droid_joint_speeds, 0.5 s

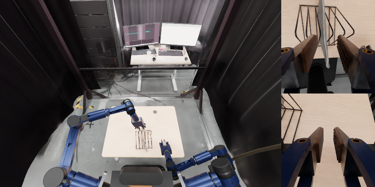R joints 128 -68 118 -13 -96 -77, 362 -193 125, 75 0 -66, 10 -99 11, 15. L joints -12 73 -68 72 -69 112, 428 6 253, 8 -21 -97, 5 -98 21, 31. Camera -90 -15 1304, 67 2 -75, 1 -100 -2

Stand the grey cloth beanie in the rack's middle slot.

[0.00, 0.00, 0.00, 0.00, 0.00, 0.00, 0.78, -0.09, -0.02, 0.00, -0.07, -0.06, 0.00, 0.58]
